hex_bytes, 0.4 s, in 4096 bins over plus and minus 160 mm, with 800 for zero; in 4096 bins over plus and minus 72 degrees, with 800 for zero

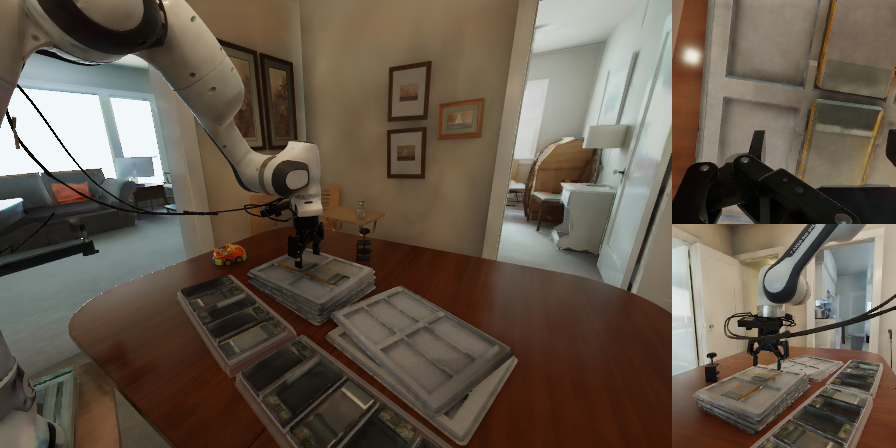R -90 340 751, -2 100 8, 49 -6 87, 88. Camera 438, 0 29 96, 100 2 0

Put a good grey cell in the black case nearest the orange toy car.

6FD88D9227F480883F015
